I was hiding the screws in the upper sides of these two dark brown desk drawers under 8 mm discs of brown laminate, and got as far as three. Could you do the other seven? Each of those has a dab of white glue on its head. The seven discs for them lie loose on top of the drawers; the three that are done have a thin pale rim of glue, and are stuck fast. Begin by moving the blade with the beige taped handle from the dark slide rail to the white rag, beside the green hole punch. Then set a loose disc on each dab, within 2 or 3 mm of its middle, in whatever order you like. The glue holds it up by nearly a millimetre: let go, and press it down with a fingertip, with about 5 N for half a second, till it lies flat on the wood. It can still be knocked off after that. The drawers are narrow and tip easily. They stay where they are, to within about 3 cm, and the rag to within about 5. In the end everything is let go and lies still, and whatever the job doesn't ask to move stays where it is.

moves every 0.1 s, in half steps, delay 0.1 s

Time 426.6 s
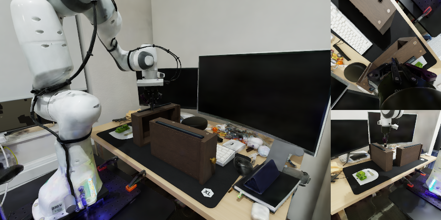C517 R480574484499600500400499501006e428456389

R500512502
R502508504
R502504504
R502502504
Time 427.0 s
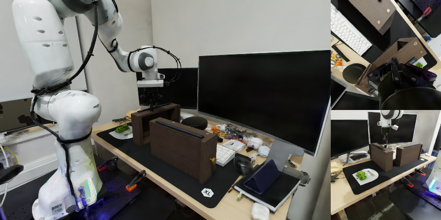C517 R480576484499600499400499501006e429457390

R502502506
R502502504
R500502502
R500504500
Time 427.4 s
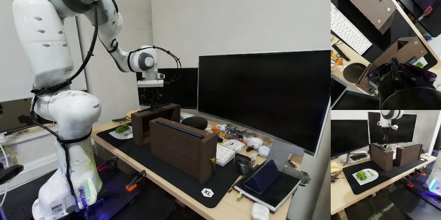C517 R480576484499600500400499501006e429457390

hold
R498504498
R498502498
hold
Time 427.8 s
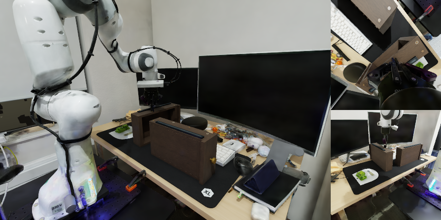C517 R480576484499600500400499501006e429457390

hold
hold
R498494498500500500514
R498488498500500500509
R498488498500500500508
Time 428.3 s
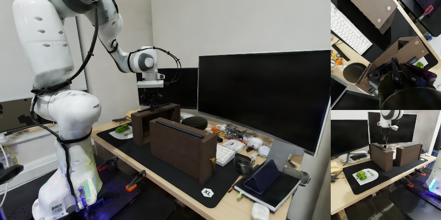C517 R480576484499600500400499501011e429457390

R498488498
R498490498
R498490498
R498490498
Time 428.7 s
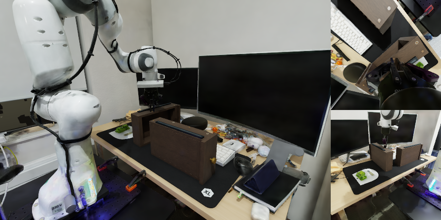C517 R480576484499600500400499501015e429457390

R498492498
R498496496
R498498496
R496500496
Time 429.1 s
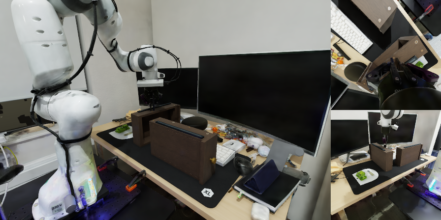C517 R481575485500600501400500501015e429456389

R498502496
hold
hold
hold
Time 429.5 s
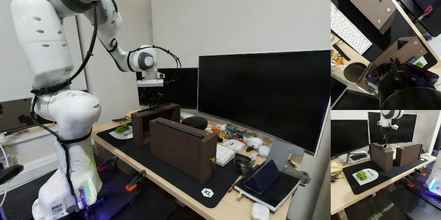C517 R480575484499600500400499501015e428456389

hold
hold
R500500502500500500485
R500500502500500500485
R500500502500500500489
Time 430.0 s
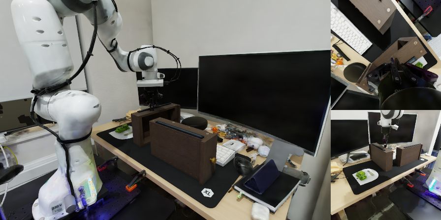C517 R480575484499600500400499501007e428456389

hold
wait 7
R500514500
R500530498498500500500
R500530498
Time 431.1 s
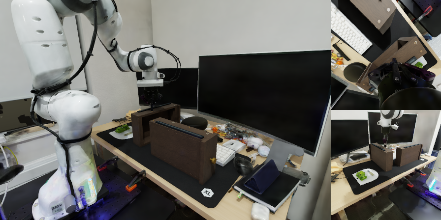C517 R480575484499600500400499501000e429456389

R500528498
R500520500
R500520500
R500520500
R500522500
R500504500
R500486500
R500474500
R500462500
R502458498500500498520
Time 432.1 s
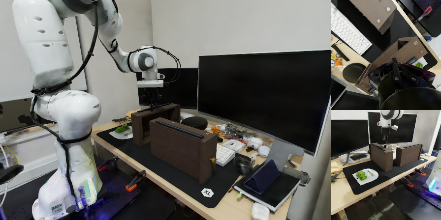C517 R480576484499600499400499501000e429457390

R502456496502500498520
R500464494500500498516
R500472494500500498507
R500478494
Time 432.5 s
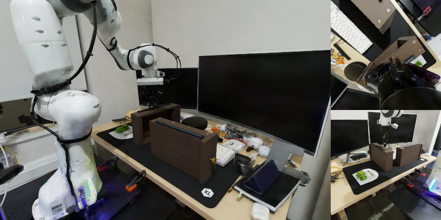C517 R480573485499600500400499501020e428456389

R500480494
R500482494
R500482494
R502482494
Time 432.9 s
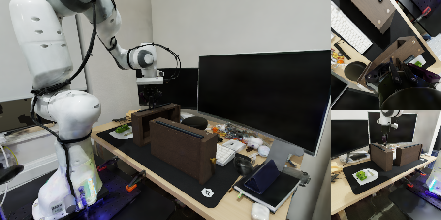C517 R480572485499600500400499501020e428456388

R502486494
R502492496
R504498496
R504504498
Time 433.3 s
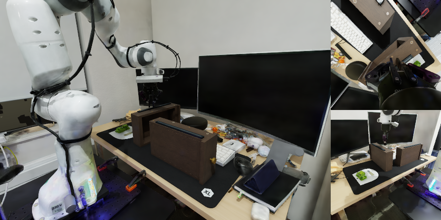C517 R480569484499600500400499501020e427456387

R504506498
R504506498
R504506498
R502506498
R502506500
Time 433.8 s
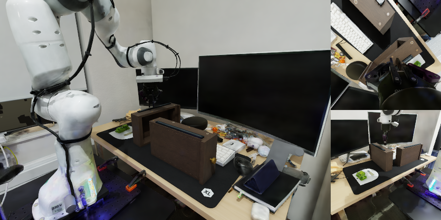C517 R480569484500600500400500501020e427456387

R502504500
R502504500
hold
hold
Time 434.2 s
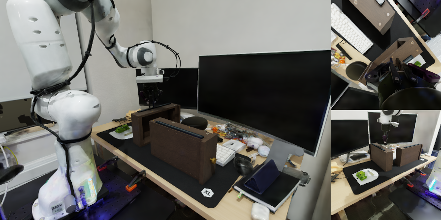C517 R480570484500600500400500501020e427456387

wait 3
R513500515
R528500530
R549500549
R564502566
R564504566
